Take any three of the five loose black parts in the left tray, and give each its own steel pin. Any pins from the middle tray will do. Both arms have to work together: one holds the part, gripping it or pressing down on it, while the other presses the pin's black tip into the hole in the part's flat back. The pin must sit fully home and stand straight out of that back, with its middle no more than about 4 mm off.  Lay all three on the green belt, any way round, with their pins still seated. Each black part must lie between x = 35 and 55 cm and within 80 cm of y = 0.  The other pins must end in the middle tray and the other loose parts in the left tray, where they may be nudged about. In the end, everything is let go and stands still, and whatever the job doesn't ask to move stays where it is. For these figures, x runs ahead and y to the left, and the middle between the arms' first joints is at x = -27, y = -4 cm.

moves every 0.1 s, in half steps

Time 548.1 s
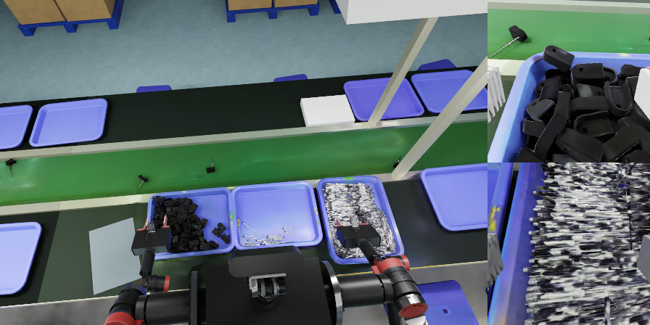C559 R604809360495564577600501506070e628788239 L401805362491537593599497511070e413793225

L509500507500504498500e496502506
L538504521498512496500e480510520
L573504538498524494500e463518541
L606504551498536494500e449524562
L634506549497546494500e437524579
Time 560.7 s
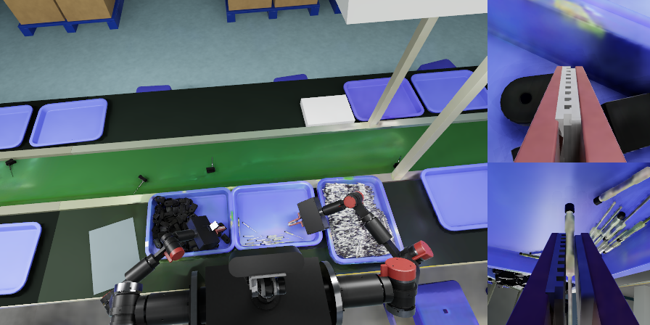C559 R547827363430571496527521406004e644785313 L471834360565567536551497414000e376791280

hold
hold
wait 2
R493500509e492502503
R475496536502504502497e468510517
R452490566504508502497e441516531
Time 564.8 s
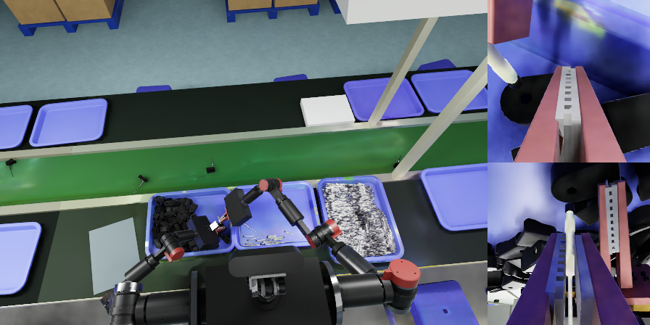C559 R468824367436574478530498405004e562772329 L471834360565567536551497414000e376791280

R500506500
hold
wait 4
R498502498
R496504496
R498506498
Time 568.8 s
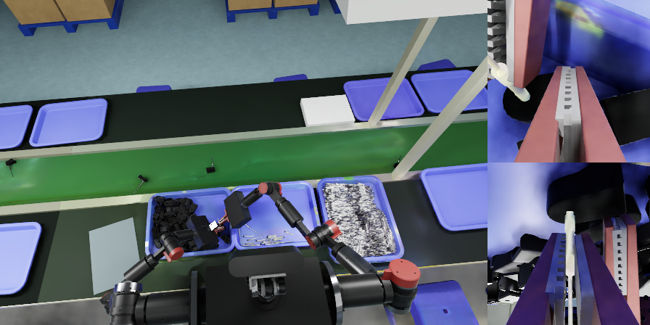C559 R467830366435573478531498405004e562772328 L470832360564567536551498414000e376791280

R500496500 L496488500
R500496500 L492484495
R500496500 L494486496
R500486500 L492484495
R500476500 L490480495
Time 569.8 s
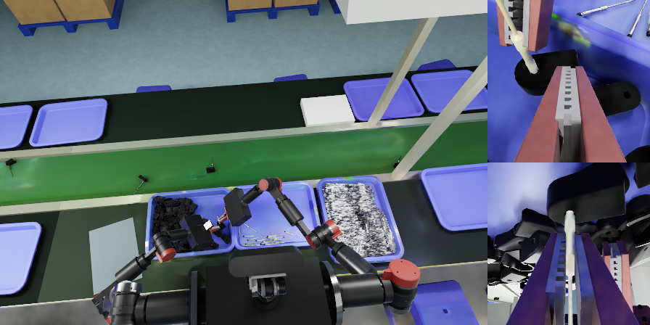C559 R467822366435573478530498405004e562772329 L466823357565567536550498414000e370788280

R500496500
hold
hold
R499498510500504498497e500496504
R501494540498518496497e499488510
R506488577498534494497e499482516
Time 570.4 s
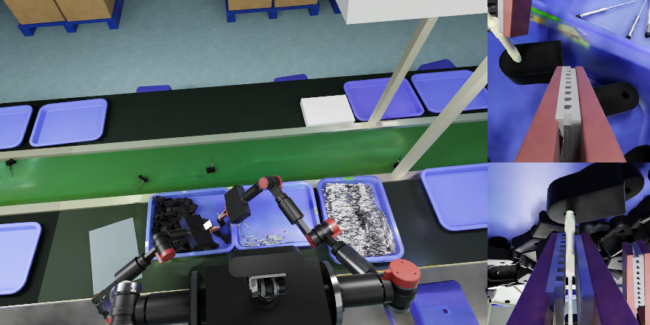C559 R468821372436575483521496402004e562770330 L466823357565567536550498414000e370787280

R509480605499546492497e498474522
R512470621498554494497e498468526
R516462626500556496497e500468526
R518458620500552500497e500468524
R518456604502546504497e498470520
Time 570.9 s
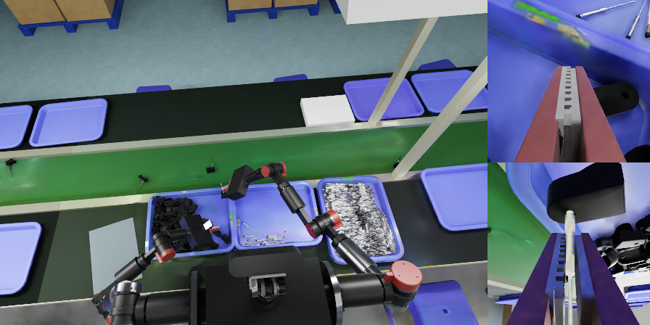C559 R472812403438577514471494404004e562763336 L466823357565567536550498414000e370787280

R516462580502536504497e499478514
R510476547500522502497e499484510
R503490518500508500497e500492504
hold
hold
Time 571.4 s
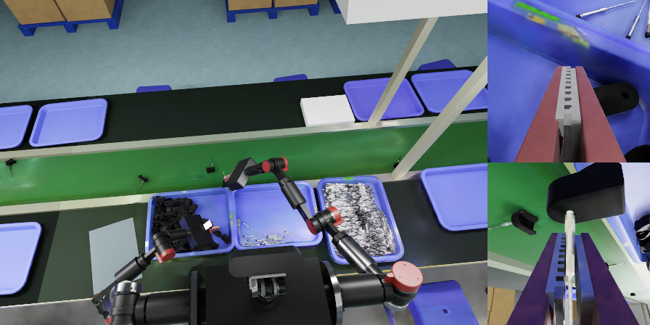C559 R474808412440576523458494410004e563760338 L466823357565567536550498414000e370787280

hold
hold
R541518539500512504497e520516504
R640566622501542508497e563544511
R731604668501564508497e597562512
R706590625502552502497e582548505
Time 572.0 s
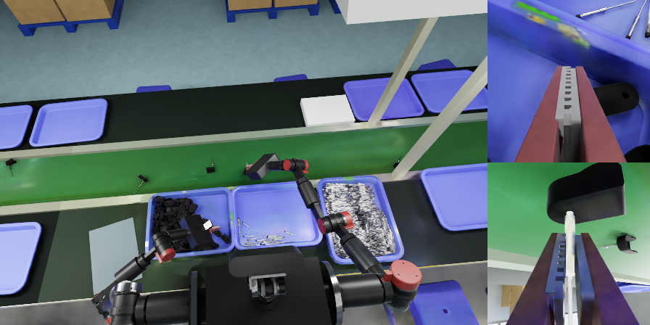C559 R506822437446573542432493427004e574767340 L466823357565567536550498414000e370787280

R598540550500522500497e536520501
R515508507
hold
hold
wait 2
R500510500 L498502502500502500500
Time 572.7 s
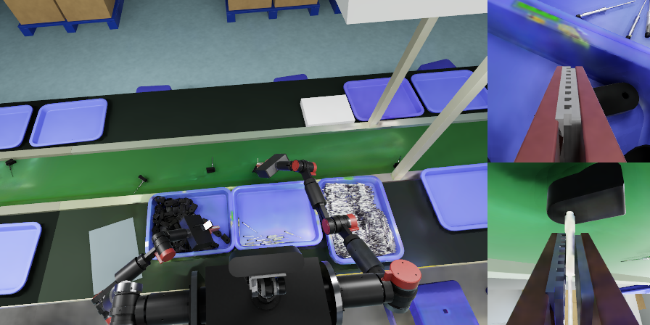C559 R513826440449573545428493431004e578770340 L466823357565568535550497413000e370787280

R500522500 L498506502502504502500
R500518500 L498506500
R500510500 L498506500
R500508500 L496506500502502502500
R500508500 L496506502
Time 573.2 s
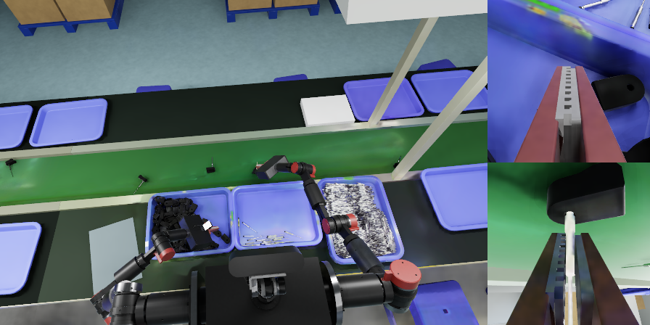C559 R513829440448573545428492431004e578769340 L465824357564568535549499413000e369787280

R500504500 L498506502502502502500
L498506500
R500502500500500500514 L498506500502504500500
R500500500500500500514 L498506500
R500500498500500500508 L498504502500502502500
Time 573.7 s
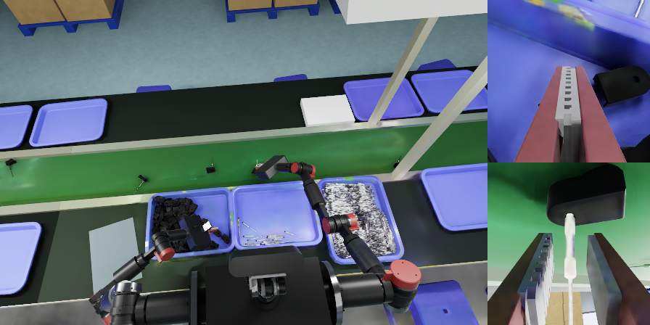C559 R513829441448573546428493431017e578769340 L464826357564568534547501412000e368786280

L498504500
R502492498 L498504500502502502500
R506480497 L498504500502504502500
R506476495 L498504500
R506478495 L500502502502502502500
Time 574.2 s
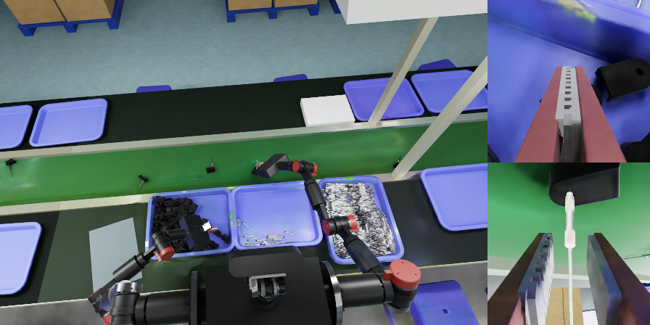C559 R514825440448572546428493431017e578771339 L464827357564569533544502410000e368785281

R507480493 L500502502
R507478493 L498502500502502500500
R506478495 L498502500502504500500
R504480494e491504491 L498504500
R502488496e489504491 L500502500502502502500
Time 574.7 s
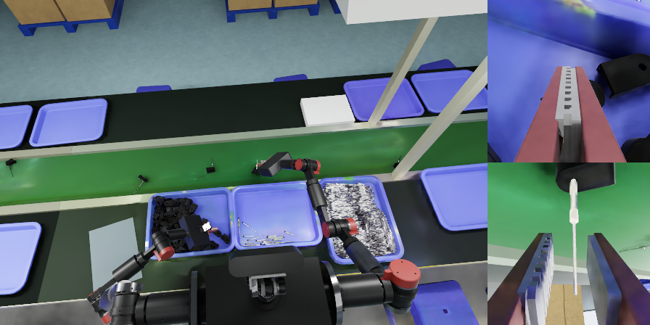C559 R516819439449572546428493431017e578772338 L463828357564570533542504410000e367785281

R504490496 L500502500
R504486494
R504486496
R502488496 L500502500502502502500
R502488496 L498502502
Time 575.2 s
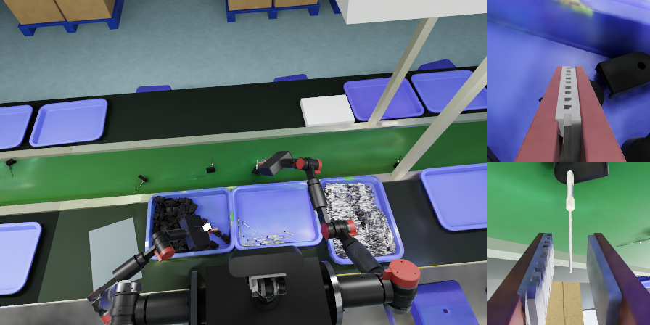C559 R517816438448572546428493431017e577773337 L463828357564570533541505409000e367785281

R504488496
R504490498 L500502500
R502494498
R502494498 L500500500502502500500
R502492498
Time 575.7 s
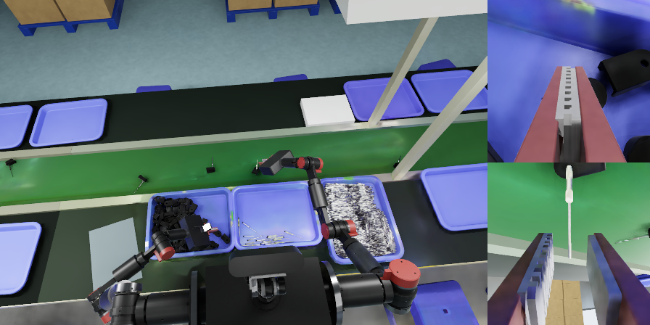C559 R517813438448572546428493431017e577773337 L463828357563570533541506409000e367785281

R502494498 L500502500
R502494498 L500502500
R502494498 L500502500500502502500
R502494498
R500496496
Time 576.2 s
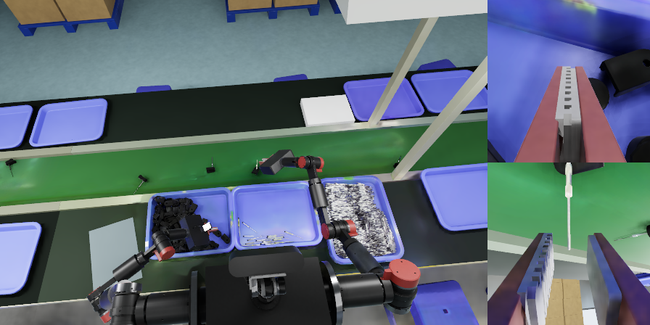C559 R518812437448572546428493431017e578773337 L463829358563570533540507409000e367784282

R500498498524466478500 L498502500502502500500
R500500500550432454500 L498504500
R500498500554424450500 L498504500500504502500
R502500498552424450500 L498504500
R502500500552426452500 L498504500502502502500
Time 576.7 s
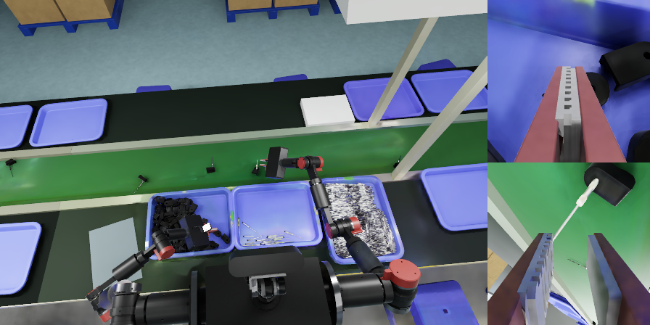C559 R517812436449573546491548413017e582774338 L463830357563571532538507408000e367784282

R500500500554424452500 L498504500504502502500
R500498500554424450500 L500504500502504502500
R500500500554424450500 L500504500
R500500500552424452500 L498502500502502502500
R502500500552426452500 L498502500502504502500
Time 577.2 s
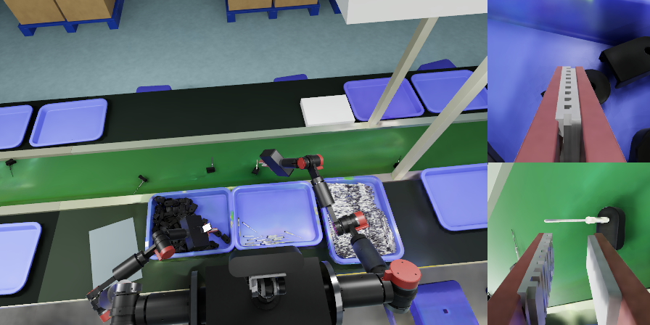C559 R516812436449573546570566472017e588774341 L463830357563571531536509407000e367784283

R500498500554424450500e510500503 L498504500
R500498498554424450500e508498503 L498504502502502502500
R500498498552426452500
R498500498552424452500
R500500500528458472500
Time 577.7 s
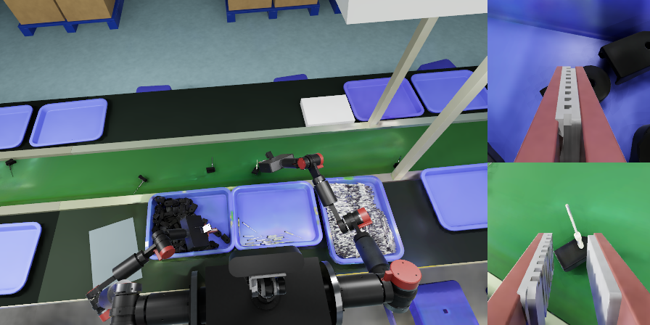C559 R516812436449573546581523553017e592773343 L462831357563572531535510407000e366783283

R500500500504494494500
hold
hold
hold
R498502494502496500500e504506496
R496506478508486497500e517518489
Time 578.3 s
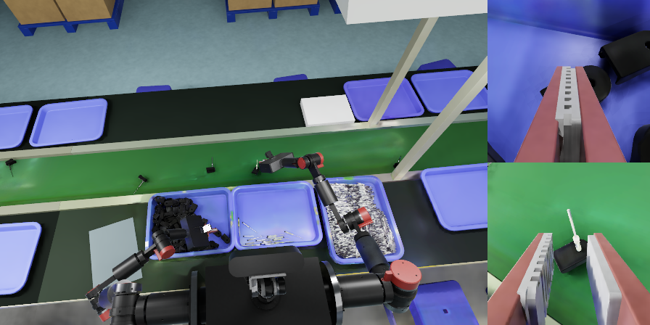C559 R516811435449572547580520557017e594774342 L462831357563572531534510407000e366783283

R492514451515474493500e534530479
R486530421519460490500e549542468
R479544386519450488500e558548459
R476556350517442487500e566548451
R471564315515436489500e571546444
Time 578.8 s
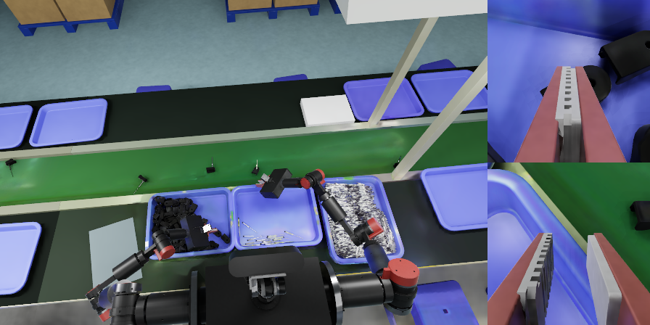C559 R510821405437570533546500589017e607784333 L462831357563572531534510407000e366783283

R473568289513434493500e569542439
R482556284508438497500e565534441
R495548299502446498500e554524448
R496530335500458502500e541516459
R500516400498476502500e524508476
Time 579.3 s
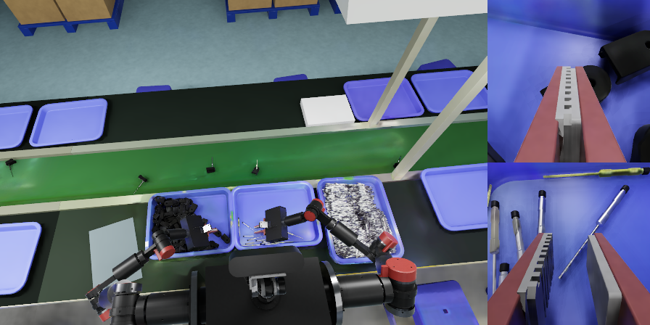C559 R507834355429570503499495600017e621792320 L462831357563572531534510407000e366783283

R501506462498490500500e507502493
R500502494
hold
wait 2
R492502501
R482506505
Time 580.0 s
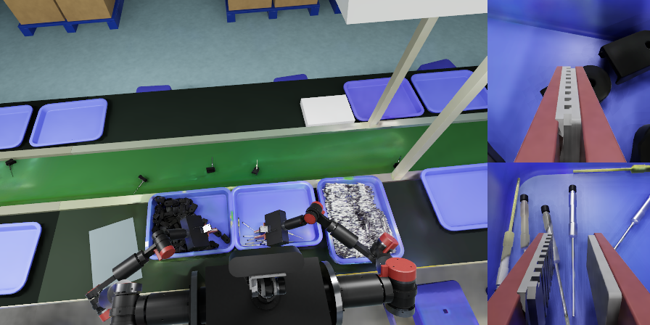C559 R507835352429571501496496600017e621792319 L462831357563572531534510407000e366783283

R478506504500502500500
R478506504
R480506504
R480506504
R486510503e481508490
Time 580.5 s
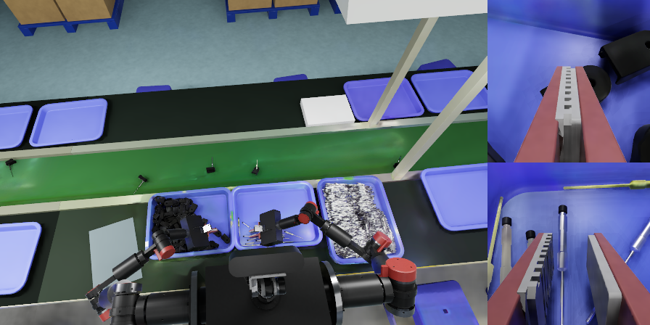C559 R501837354429570502497495600017e616793320 L462831357563572531534510407000e366783283

R492514499e487510485
R496512498
R500510500
R502506500
R502504498
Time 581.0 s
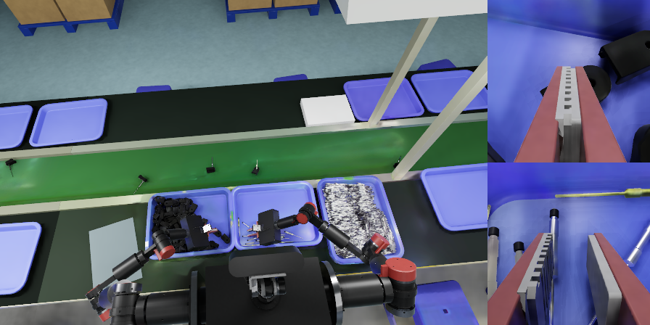C559 R499837355428569502498494600017e614794319 L462831357563572531534510407000e366783283

R500504498500500500483
R502502500500500500483
R502502500500500498492
R502504500
hold
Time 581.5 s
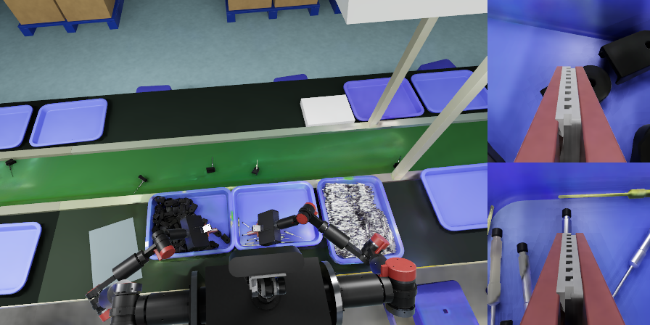C559 R499837354428569502497495600000e614794319 L462831357563572531534510407000e366783283

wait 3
R502490500
R500478500
R500474500
R500476500
R498482500
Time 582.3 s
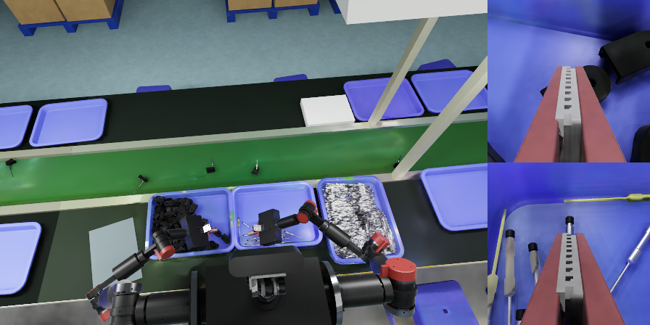C559 R500834353429571501497495600000e615793320 L462831357563572531534510407000e366783283

R498484500
R498482500
R498482500
R500484500
R500484500
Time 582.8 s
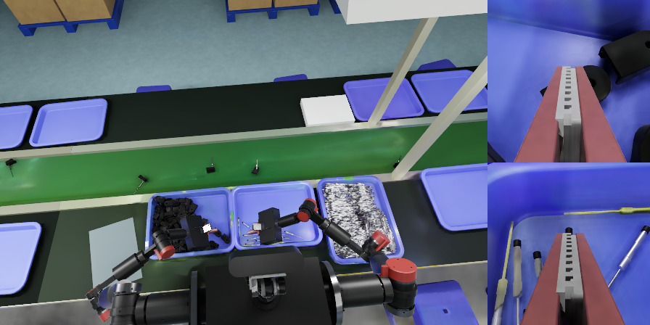C559 R500830353429571501497495600000e615792321 L462831357563572531534510407000e366783283

R498486500
R498488500
R500488500
R500492500
R498496500468534503500 L498502500
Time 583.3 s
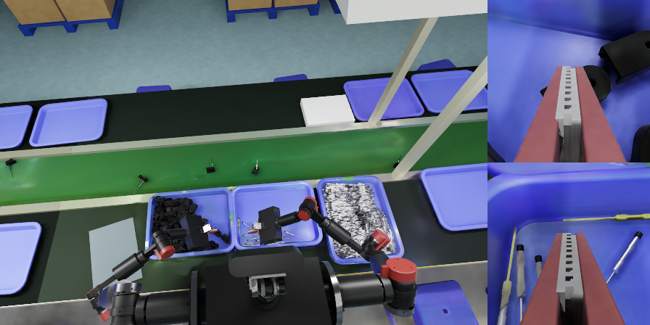C559 R500827354429570502503500600000e614792321 L462831357563572531534510407000e366783283

R498498498433568505500 L498506502
R500498500425574504500 L498506502
R498500496424574502500 L498506500
R498498500424574502500 L498506500
R498500498425574504500 L498506502
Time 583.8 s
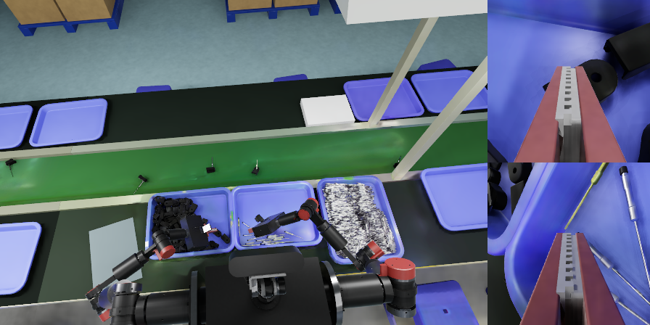C559 R500827355429571503562560550000e607797313 L462833358562572531534511407000e366783283

R498498498425574504500 L500508502
R498498498425574504500 L498508502
R498500498425574504500 L498506500
R498498500425574504500 L498504498
R498498498426574502500 L496506498
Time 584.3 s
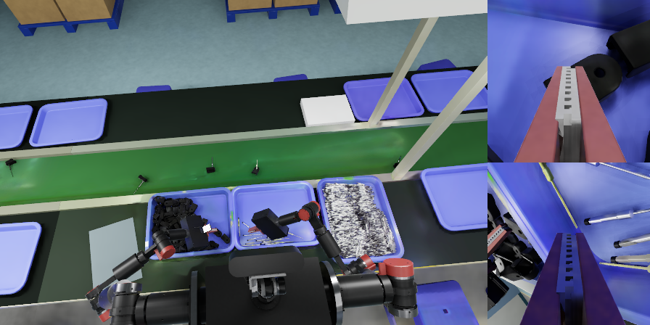C559 R500827356429571503561562451000e597800303 L462834358563571532534511407000e366783283

R498498498425574504500 L496506500
R498498498460540503500 L496504500
R498500498492506501500
hold
hold
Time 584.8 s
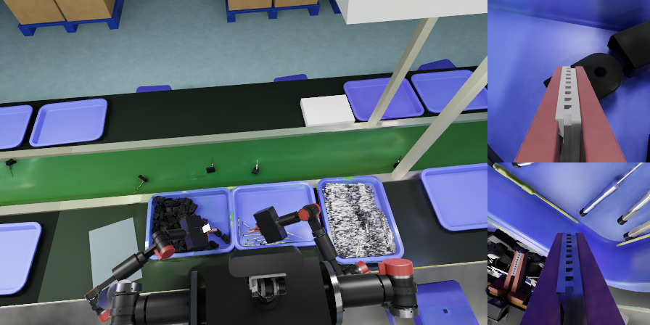C559 R501828355429571502544546423000e592800300 L462834358563571532535511407000e366783282

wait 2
R498498500534466499517
R500498500568432498517
R500500500574426498511
R502500502574426498500
R502500502575428496500
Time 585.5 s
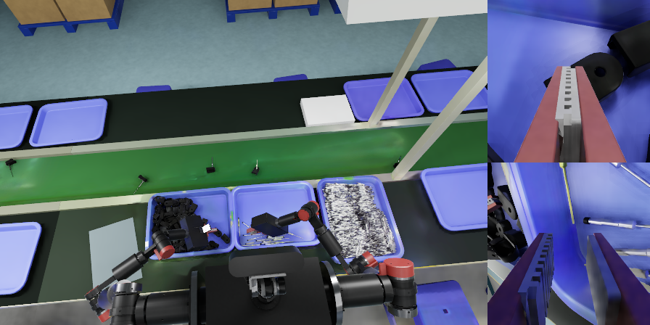C559 R500827354429571501571571501017e601799307 L461834358563571532535511407000e366783282

R502500502574428498500
R500500500574426498500
R502500502574426498500
R502502500575426496500
R502500502575428496500
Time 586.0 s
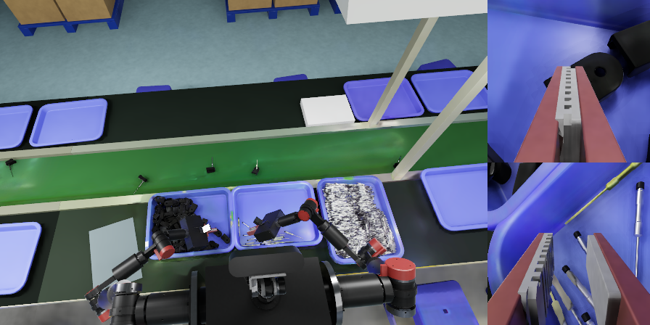C559 R500827354429571502536534587017e610795316 L461834358563571532535511407000e366783282

R500498502574426498500
R500498502574426498500
R504504500540460499500
R510508501506494500500
R510510501
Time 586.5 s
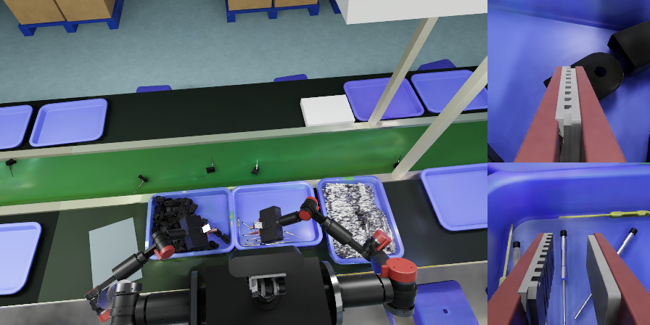C559 R501828354429570502498495600017e616792322 L461834358563571532535511407000e366783282

R510510501
R506504500
R504504500
R506508500
R506506500500498500500
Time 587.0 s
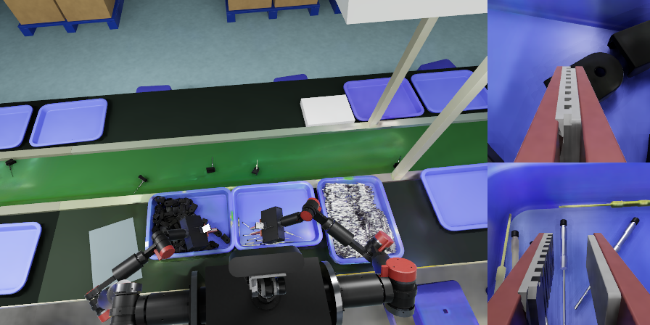C559 R503829354429570502498495600017e617792321 L461834358563571532535511407000e366783282

R504504500
R504504500
R506506500
R506506500
R504504500
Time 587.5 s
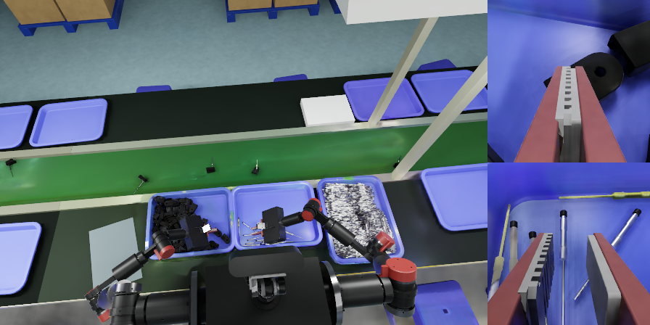C559 R504831354429570502497495600017e618792320 L461834358563571532535511407000e366783282

R504504500
R504504498
R504506498
R506506500
R506504500
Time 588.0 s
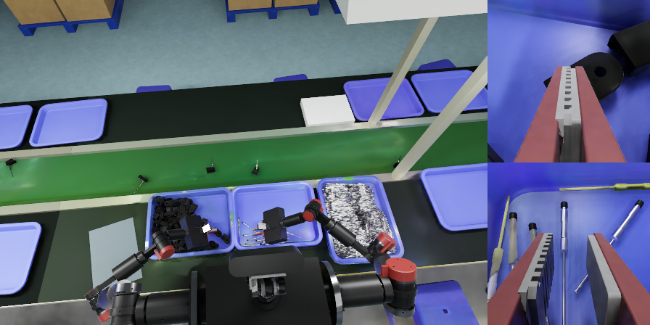C559 R505832354429570502497495600017e619792320 L461834358563571532535511407000e366783282

R504504500500498500500
R504506500
R504504500
R504504500
R502504500
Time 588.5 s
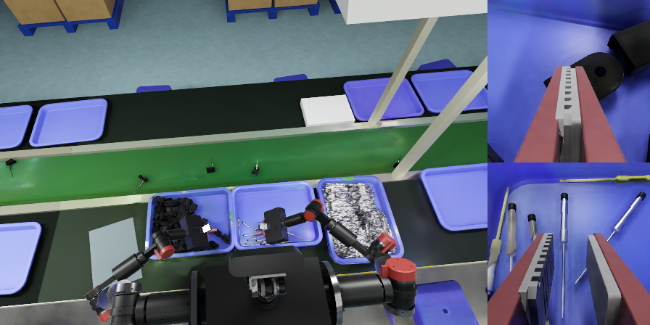C559 R507833354429570501496494600017e620792319 L461834358563571532535511407000e366783282

hold
hold
hold
R492504497
R484508497
R482510497
